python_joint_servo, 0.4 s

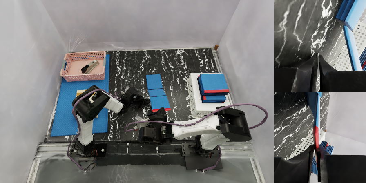R joints 86 79 41 -31 66 -22, 175 -99 146, 92 8 -38, 37 4 93, 8. L joints -43 112 42 31 2 -89, 304 -31 10, 56 -54 -62, 45 -43 78, 0. Camera -200 -12 960, 52 4 -85, 0 -100 -5
right.servo_j([1.493, 1.387, 0.712, -0.535, 1.158, -0.392])
right.gripper.move(0.008)
left.servo_j([-0.757, 1.957, 0.739, 0.546, 0.029, -1.561])
left.gripper.move(0.000)

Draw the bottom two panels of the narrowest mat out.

right.servo_j([1.492, 1.386, 0.717, -0.535, 1.152, -0.392])
right.gripper.move(0.000)
left.servo_j([-0.754, 2.030, 0.822, 0.634, -0.013, -1.600])
